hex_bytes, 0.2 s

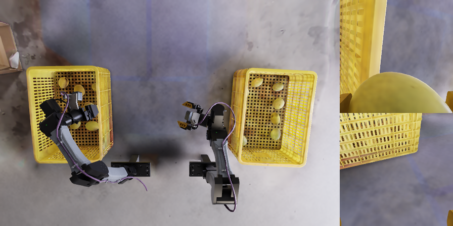R 58 1188 -171, -90 35 24, 26 2 96, 75. L -364 1156 -143, 47 85 22, 85 -51 16, 65. Camera 1500, 0 99 -14, 100 0 0

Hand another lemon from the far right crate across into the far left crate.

8008008008008008003008576A678886E8287B05E6
